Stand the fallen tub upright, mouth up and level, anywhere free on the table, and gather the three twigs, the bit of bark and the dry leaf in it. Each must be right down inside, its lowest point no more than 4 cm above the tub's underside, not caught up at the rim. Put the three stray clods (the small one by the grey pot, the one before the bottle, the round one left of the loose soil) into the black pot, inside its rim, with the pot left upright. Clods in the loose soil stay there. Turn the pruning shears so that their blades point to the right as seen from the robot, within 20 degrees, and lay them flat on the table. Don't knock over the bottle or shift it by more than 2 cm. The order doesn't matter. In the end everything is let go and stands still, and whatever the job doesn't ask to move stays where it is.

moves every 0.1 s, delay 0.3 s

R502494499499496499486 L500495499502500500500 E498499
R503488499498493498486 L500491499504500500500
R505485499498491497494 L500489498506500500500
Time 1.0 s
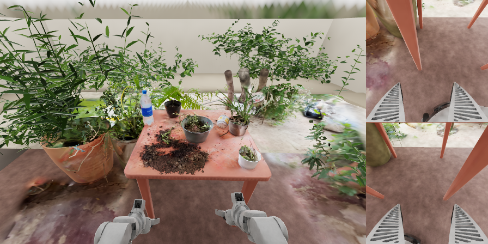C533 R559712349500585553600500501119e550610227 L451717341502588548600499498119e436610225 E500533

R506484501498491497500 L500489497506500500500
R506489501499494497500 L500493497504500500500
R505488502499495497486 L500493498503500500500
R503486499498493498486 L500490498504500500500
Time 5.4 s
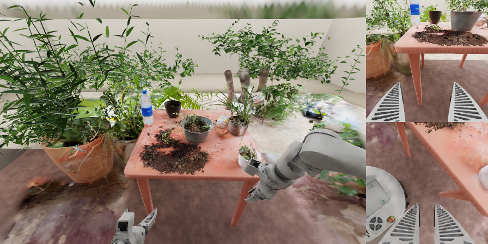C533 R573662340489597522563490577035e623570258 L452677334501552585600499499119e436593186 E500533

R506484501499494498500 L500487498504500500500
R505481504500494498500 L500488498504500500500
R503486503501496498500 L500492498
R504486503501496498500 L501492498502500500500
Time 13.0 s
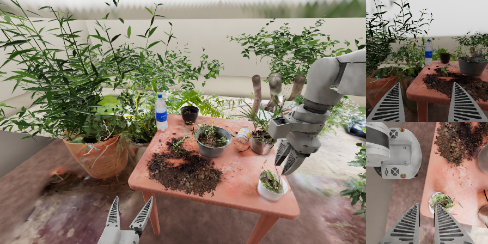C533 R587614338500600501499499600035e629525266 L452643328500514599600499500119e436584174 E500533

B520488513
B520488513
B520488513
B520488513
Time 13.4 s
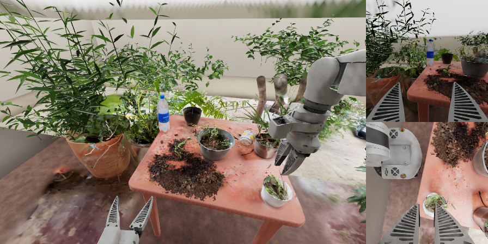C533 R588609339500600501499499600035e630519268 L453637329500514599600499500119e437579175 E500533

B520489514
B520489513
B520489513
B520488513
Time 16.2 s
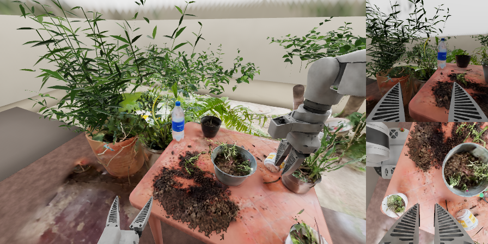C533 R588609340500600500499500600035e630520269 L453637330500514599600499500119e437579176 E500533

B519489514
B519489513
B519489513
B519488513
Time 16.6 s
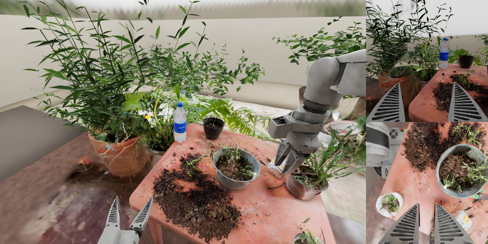C533 R589611340500600500500500600035e631522269 L454639331501514599600499499119e437581178 E500533

B519488513
B519488514
B520488513
B520488514
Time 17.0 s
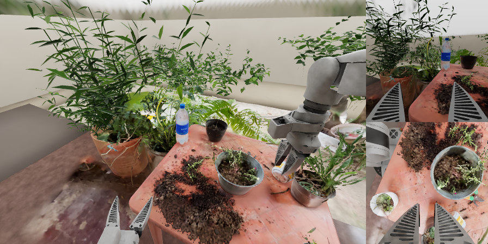C533 R589610341500600500499500600035e631521270 L454638331500514599600499500119e438580177 E500533

B520488514
B519488514
B519488513
B519489513
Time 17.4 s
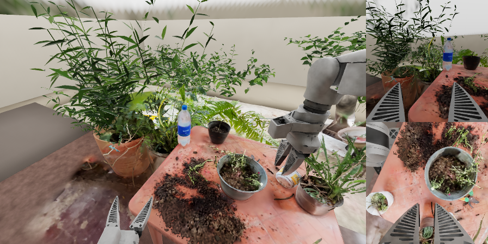C533 R590611341500600500499500600035e633521270 L455639331499514599600499501119e440581177 E500533

B519489513
B519489513
B520489514
B520489514
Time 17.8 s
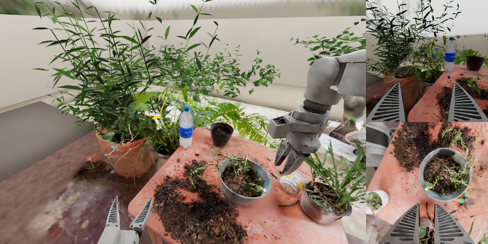C533 R591605342500600500500500600035e633516271 L456633332500514599600499500119e439575179 E500533

B520489514
B520489513
B520490513
B520490513
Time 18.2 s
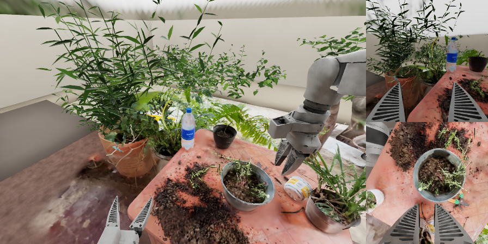C533 R591611341500600500499500600035e633522270 L456640331500514599600499500119e440581177 E500533

B520490513
B520491513
B521491513
B521491513
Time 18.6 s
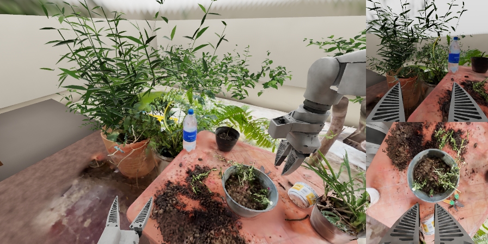C533 R587610338500600500500500600035e629521266 L453638329501514599600499499119e435580176 E500533

B521491514
B521492514
B521492514
B521492513
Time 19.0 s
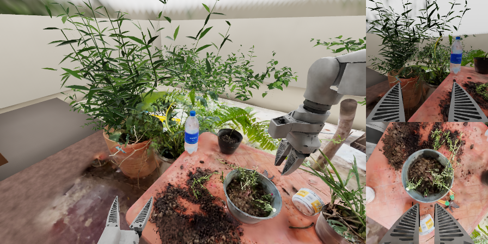C533 R587611342500600500499500600035e630522271 L452640331499514599600499501119e437581177 E500533

B517494509
B512496505
B508498503
B505499501
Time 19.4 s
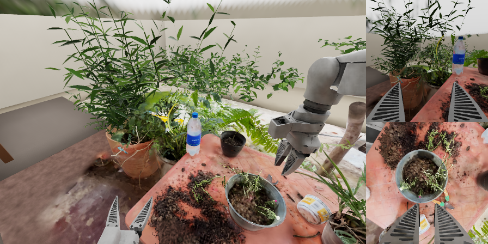C533 R591608340500600500499500600035e633519268 L457637330500514599600499500119e440579176 E500533

hold
hold
hold
hold
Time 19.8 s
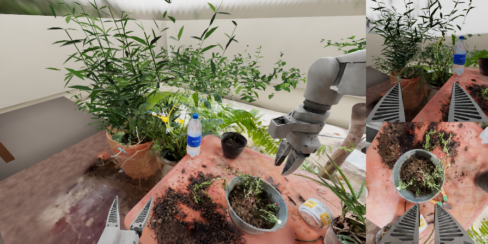C533 R590610340500600500499500600035e632521269 L455639329500514599600499500119e440580176 E500533

R501501501e500499501
R503503503e499500502
R506506506499498501500e499501502
R509511510499497501500e499502504
R512515512499497501500e499503505
R516519513499496501500e499503505
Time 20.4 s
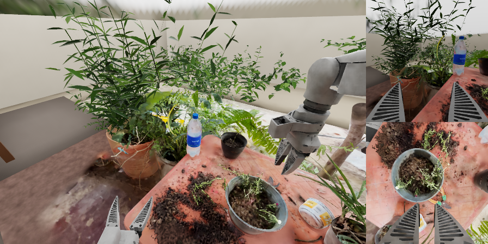C533 R591611341500600501499499600035e632521269 L455639329500514599600499500119e440580176 E500533

R519521515499495501500e499504506
R523524514498495502500e498505506
R526526514498495502500e498506507
R528527513499494502500e498507507
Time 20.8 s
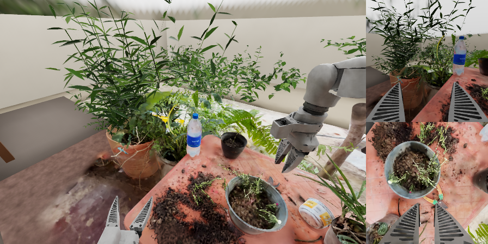C533 R596616347499600500493500600035e632522271 L455639329500514599600499500119e440580176 E500533

R529528510499494502500e498507506
R531529507499493502500e498508507
R533530502499493502500e498509507
R534529498498493502500e498510507
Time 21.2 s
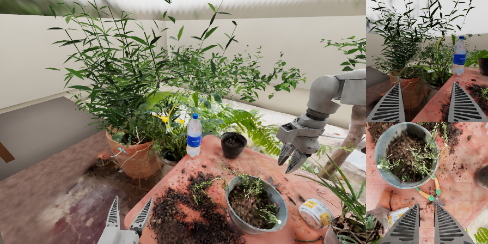C533 R607626354496600499485500599035e631524273 L455639329500514599600499500119e440580176 E500533

R534526496498493501500e497510507
R532524494499492501500e497510507
R530521491499492502500e497510506
R531520486498492502500e497511506
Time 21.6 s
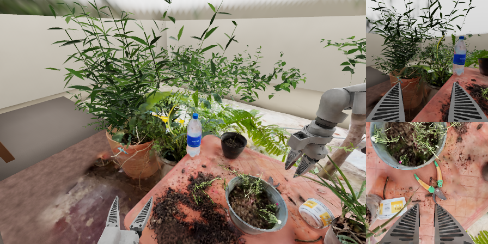C533 R621636355494600498476501597035e630527276 L455639329500514599600499500119e440580176 E500533

R529518483498493501500e497511505
R525515481498493501500e498511503
R523512481498493501500e498511503
R520509481498493501500e498510504
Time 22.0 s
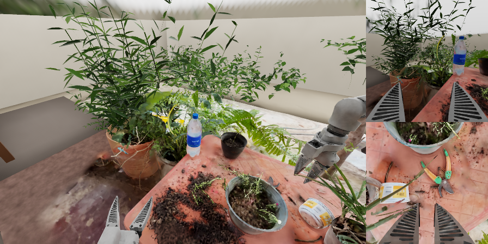C533 R632643353491600497465500594035e629531279 L455639329500514599600499500119e440580176 E500533

R516507483498494501500e498508504
R514505484498495501500e498508503
R510505485498496501500e499507502
R505503490499497501500e499505500
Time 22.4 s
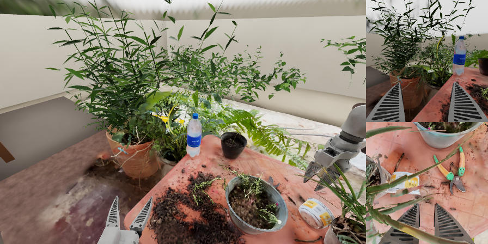C533 R641646347489599494457501590035e628535280 L455639329500514599600499500119e440580176 E500533

R502502494e500503500
R501502497e500501500
R502502498
R502502497
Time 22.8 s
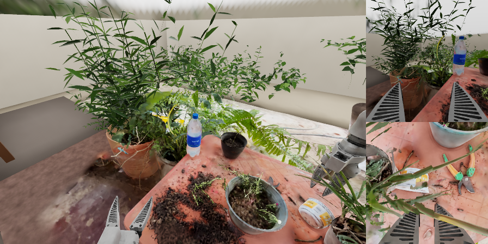C533 R644647343488599492452502588035e628537281 L455639329500514599600499500119e440580176 E500533

R500502497
R500502497
R501501498
R501501498
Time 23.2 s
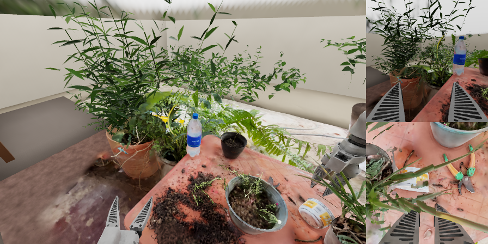C533 R644647343489599492452501588035e628537281 L455639329500514599600499500119e440580176 E500533

hold
hold
hold
hold
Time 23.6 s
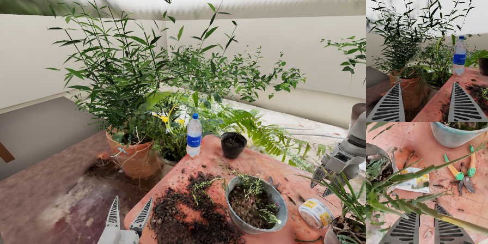C533 R644648342488599492452502588035e628537281 L455639329500514599600499500119e440580176 E500533

R500505499
R499511499
R498515497
R498516497
R498516497500501500500
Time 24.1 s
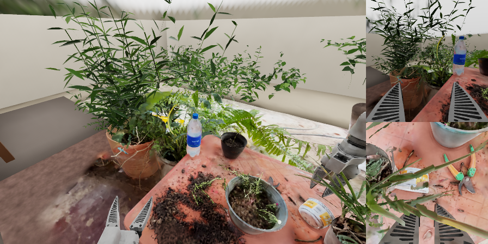C533 R644649342488599492452501588035e628538281 L455639329500514599600499500119e440580176 E500533

R498513498
R497513498
R495514497
R494514497
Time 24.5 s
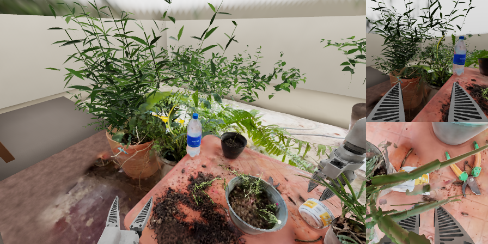C533 R643655341488599492453501588035e627540281 L455639329500514599600499500119e440580176 E500533

R494514497
R494513495
R492512494499501500500
R492508496
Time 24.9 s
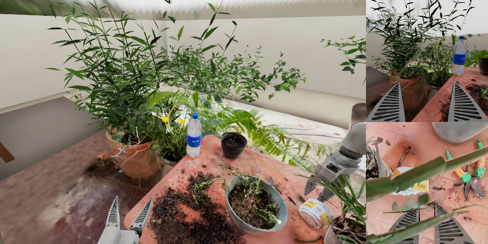C533 R642660341488599493453501588035e627541281 L455639329500514599600499500119e440580176 E500533

R491503498
R491501499
R491499500
R495499501
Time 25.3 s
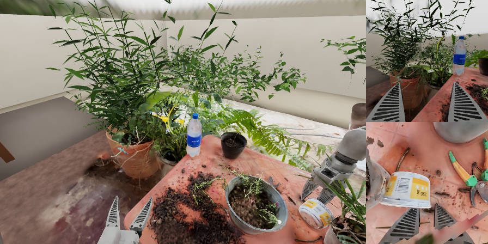C533 R639664338488599491454502589035e628541280 L455639329500514599600499500119e440580176 E500533

R499498502
R500498502501500500495
R500499502501500500495
R500499502500500500492
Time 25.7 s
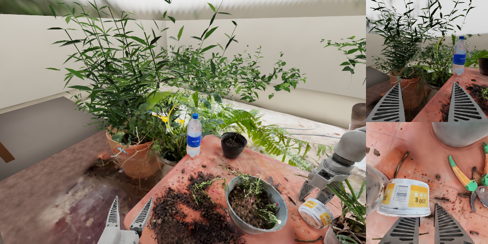C533 R636665338488599491454502589035e629539278 L455639329500514599600499500119e440580176 E500533

R501499501500500499492
R498499500500500500492
R499499501500500500492
R501499500500500500492
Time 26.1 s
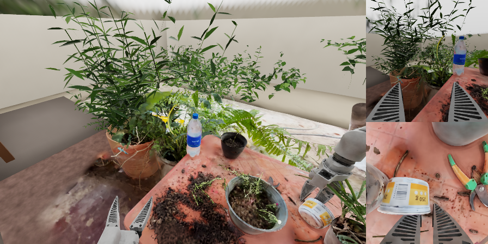C533 R636665338488599492454502589025e629539278 L455639329500514599600499500119e440580176 E500533

R499500500500500500493
R499500499500500500495
R500500500500500500495
R501500500500500500495
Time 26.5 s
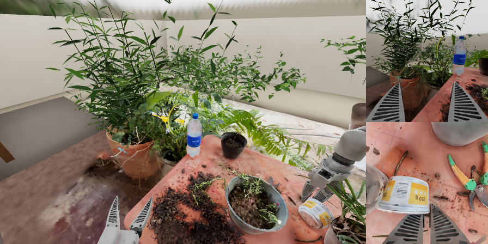C533 R636664338488599492454502589012e629539278 L455639329500514599600499500119e440580176 E500533

R500500500500500500495
R499500500500500500506
hold
R499495502
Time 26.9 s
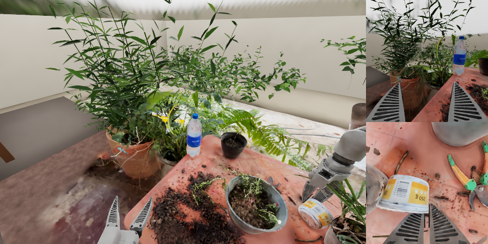C533 R636664338488599492454502589009e629539278 L455639329500514599600499500119e440580176 E500533

R498489505
R497485508
R497484509
R497484509
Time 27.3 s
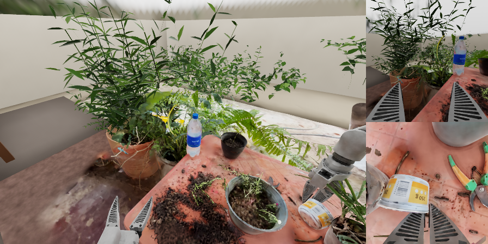C533 R636664338489599491454503589009e629539278 L455639329500514599600499500119e440580176 E500533

R498487508
R499492506
R499496503
R499497503
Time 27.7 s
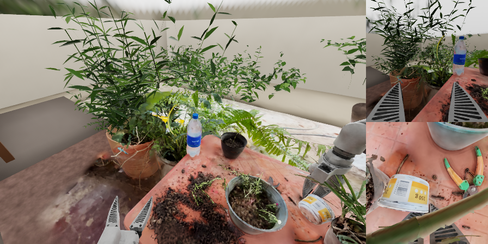C533 R635658340489599491453503588008e629537278 L455639329500514599600499500119e440580176 E500533

R499498502
R500498502
R500498502
hold
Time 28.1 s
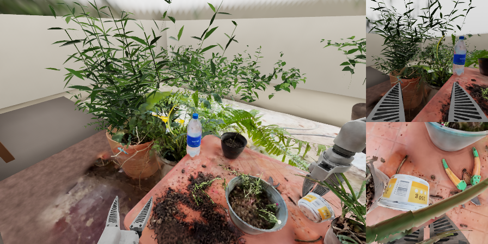C533 R635657341488599492454502589008e628536280 L455639329500514599600499500119e440580176 E500533

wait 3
R514495512500496492500e496496509
R544478543499489473500e485488531
R560452578502484459500e473481547
R541446580505487466500e474482540
R514469544504493484500e486490520
R501491513501497496500
R501499502
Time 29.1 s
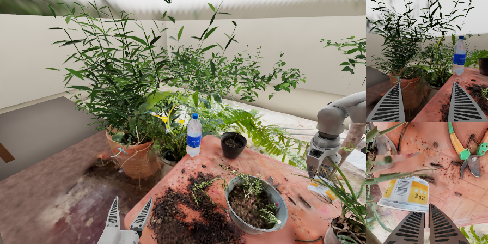C533 R652646359527596493447521582008e624532289 L455639329500514599600499500119e440581176 E500533

hold
hold
hold
hold
